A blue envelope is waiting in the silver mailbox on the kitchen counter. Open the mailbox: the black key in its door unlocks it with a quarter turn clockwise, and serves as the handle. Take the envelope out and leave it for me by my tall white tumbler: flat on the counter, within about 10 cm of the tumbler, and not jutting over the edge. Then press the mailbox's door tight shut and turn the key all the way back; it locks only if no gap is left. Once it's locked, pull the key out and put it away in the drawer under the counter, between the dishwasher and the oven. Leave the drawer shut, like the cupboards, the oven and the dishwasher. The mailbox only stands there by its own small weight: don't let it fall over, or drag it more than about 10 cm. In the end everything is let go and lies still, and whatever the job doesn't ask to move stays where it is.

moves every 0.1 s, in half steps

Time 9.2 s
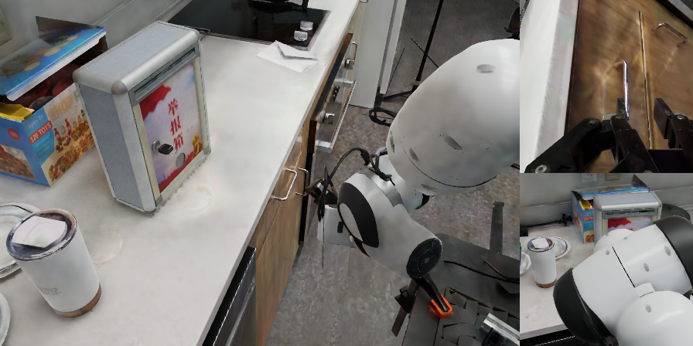C543 R530671416465545582558579481032e568541312

R524516497491498490500
R526516495491500490500
R526516495491500490500
R522512497494500492500
R516508497496500494500
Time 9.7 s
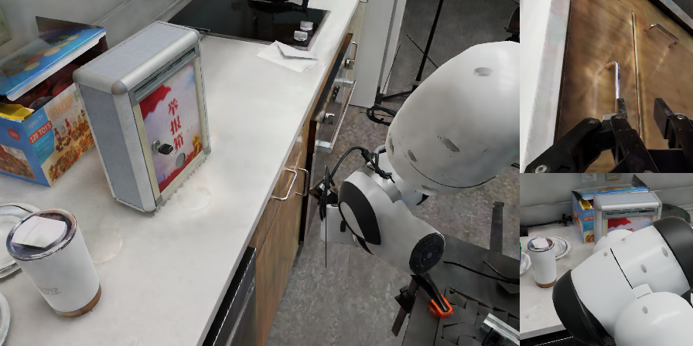C543 R532672416467548581560577479032e568542312

R508506496
R504502496
hold
hold
hold
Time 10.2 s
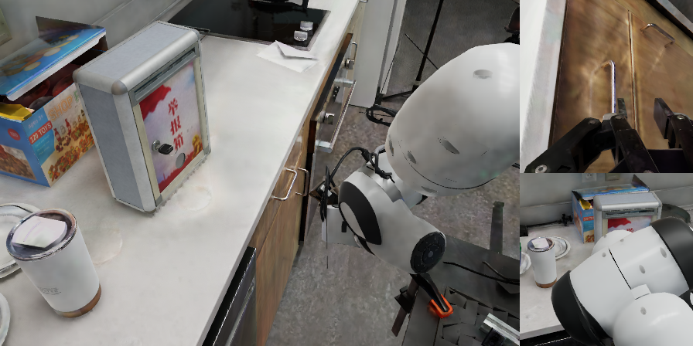C543 R533673415467550580561576478032e568542312

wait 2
R496502506
R489506511
R471514526
R456522540
R443532557
R437542565
R443548565
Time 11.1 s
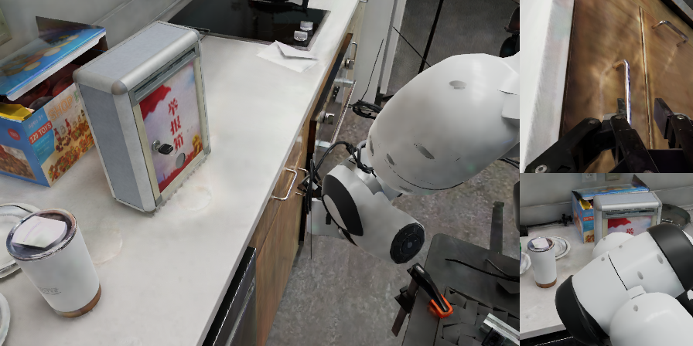C543 R525674422467549581561576479032e565547314

R449552563
R461552556
R467548552
R474540539
R478534529
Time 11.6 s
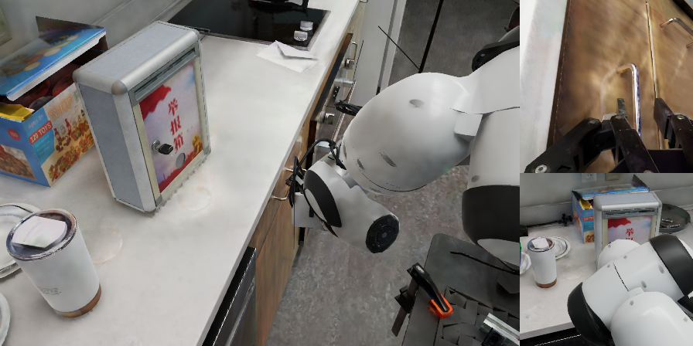C543 R520680432467549581562576479032e561556320

R483526517
R486518509e502508528
R488514505e503502526
R490512505
R492508504498500502468
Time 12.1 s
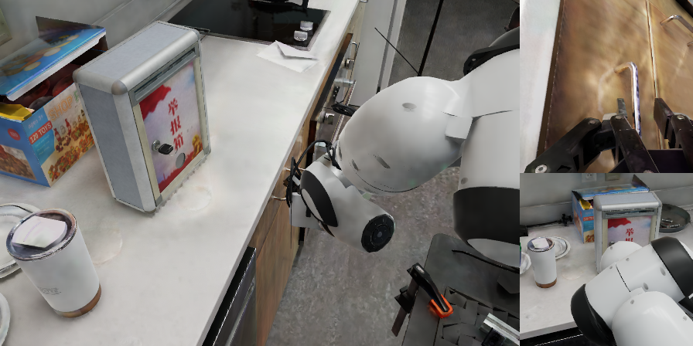C543 R519682433467549581562576479031e560558322

R492508504498500502468
R494506504498500502471
R494500504500498500480
R502502500500498498490
R504504498500498498493
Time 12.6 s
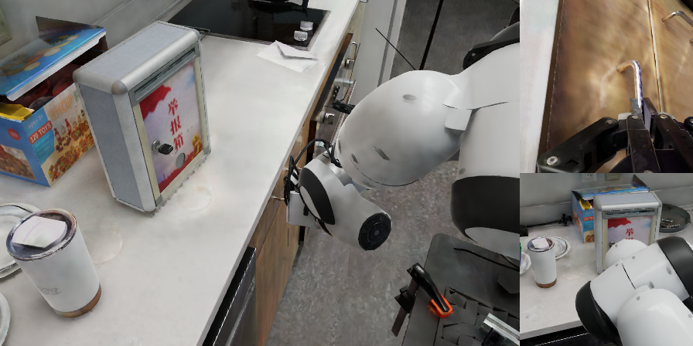C543 R518683433467549580560577478009e561558324

R504504498500498498492
R504504498500498498492
R504504498
R504504498
R504504498
R504504498
R514504495
R526504491500498496492
R555504481498500492492
R582504469497500488492
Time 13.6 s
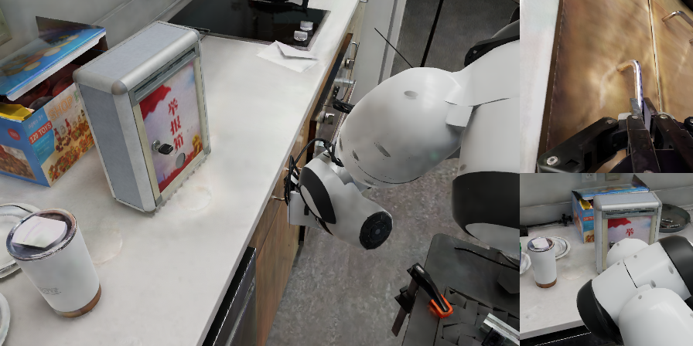C543 R519683433466550580561576478009e561557325

R584504469497500488493
R604504462495502488493
R618502458495502486492
R614502460495504488492
R624502455495504486492
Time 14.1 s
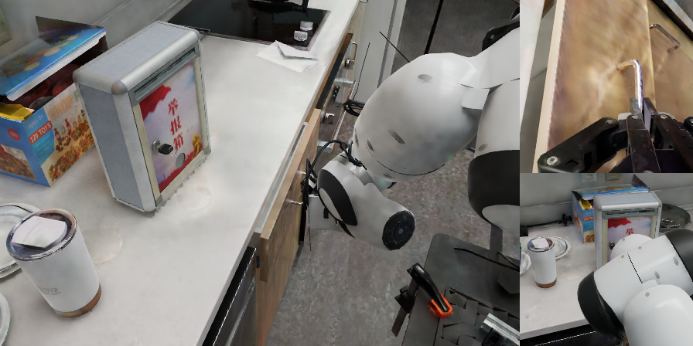C543 R529683430468553578566572478009e563552324

R630502453495504486492
R620502457495504486492e524456493
R622502455495504486492e526454495
R618500458495504486492
R612500458495502486492
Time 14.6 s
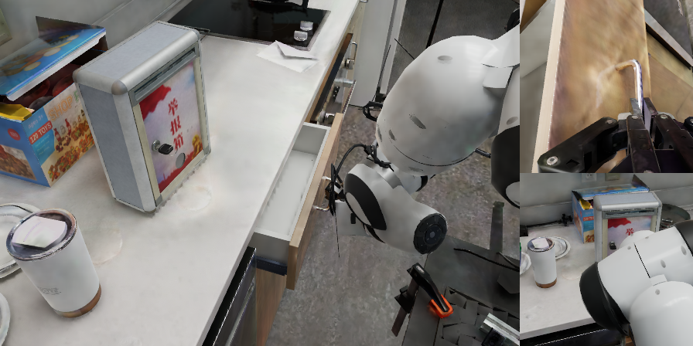C543 R543683425472557578569568476009e566546324

R604500462497502488492
R594500465497502490492
R582500469498502492492e522468505
R573500472498502492492e523470509
R565500474500502494492
